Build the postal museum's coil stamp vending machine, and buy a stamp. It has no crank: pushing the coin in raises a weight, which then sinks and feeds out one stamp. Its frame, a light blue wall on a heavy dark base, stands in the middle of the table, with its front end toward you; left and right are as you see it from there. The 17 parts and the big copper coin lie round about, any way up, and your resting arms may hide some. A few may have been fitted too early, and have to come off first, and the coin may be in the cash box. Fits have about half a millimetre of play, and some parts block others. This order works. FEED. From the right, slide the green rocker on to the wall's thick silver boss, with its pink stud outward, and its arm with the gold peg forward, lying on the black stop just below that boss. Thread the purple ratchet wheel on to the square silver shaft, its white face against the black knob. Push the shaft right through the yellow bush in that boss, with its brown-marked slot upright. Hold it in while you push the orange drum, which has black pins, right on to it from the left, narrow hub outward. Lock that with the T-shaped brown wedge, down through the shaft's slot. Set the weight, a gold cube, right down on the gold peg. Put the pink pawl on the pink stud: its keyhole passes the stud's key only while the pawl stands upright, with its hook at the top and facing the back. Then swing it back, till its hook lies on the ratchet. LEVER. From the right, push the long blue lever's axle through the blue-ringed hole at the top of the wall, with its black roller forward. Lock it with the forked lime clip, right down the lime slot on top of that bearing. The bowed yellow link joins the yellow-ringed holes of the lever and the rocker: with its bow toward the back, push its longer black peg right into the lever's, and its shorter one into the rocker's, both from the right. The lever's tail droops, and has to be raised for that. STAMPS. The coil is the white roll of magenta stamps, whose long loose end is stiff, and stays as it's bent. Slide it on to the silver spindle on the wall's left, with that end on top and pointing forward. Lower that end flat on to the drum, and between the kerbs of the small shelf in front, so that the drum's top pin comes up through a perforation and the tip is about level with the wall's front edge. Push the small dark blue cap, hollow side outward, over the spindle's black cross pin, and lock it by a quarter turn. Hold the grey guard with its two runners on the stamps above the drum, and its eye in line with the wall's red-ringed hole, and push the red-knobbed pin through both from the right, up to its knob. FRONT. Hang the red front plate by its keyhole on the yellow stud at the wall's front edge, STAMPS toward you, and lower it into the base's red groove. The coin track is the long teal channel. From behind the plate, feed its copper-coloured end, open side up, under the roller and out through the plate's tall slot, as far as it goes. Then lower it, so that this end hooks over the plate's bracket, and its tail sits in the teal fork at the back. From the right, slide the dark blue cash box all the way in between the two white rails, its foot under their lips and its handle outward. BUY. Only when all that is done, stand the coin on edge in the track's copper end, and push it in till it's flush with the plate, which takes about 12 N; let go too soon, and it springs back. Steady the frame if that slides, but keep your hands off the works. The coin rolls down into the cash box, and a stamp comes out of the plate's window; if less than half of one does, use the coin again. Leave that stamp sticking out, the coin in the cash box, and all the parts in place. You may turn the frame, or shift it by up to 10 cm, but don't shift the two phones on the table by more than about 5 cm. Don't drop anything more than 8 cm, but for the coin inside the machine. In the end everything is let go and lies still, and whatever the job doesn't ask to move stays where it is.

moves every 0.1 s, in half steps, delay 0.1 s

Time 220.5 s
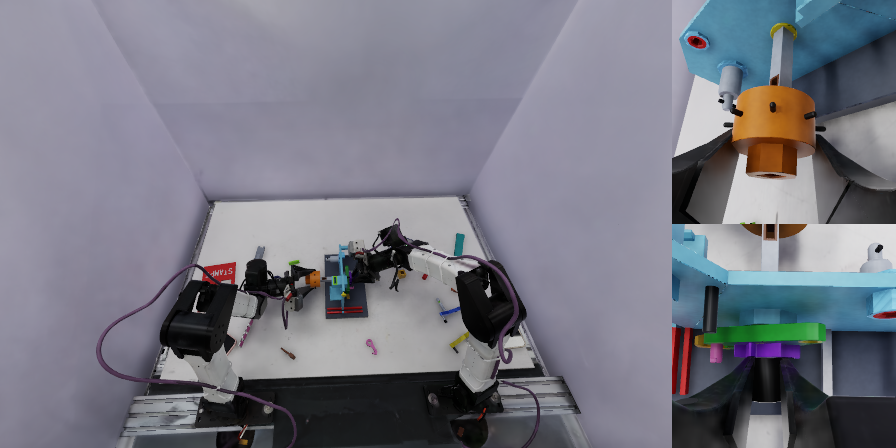C552 R512702351415553493495504600020 L483703350596518521502571430054

R488498498517496495490
R488498498515496494490
R488498498515496494490
R488498498515496494490
R488498498517496495490
R488498498515496494490
R488498498515496494490
R488498498515496494490
R488498498515496494490
R488498498515496494490
R488498498515496494490 L496502499
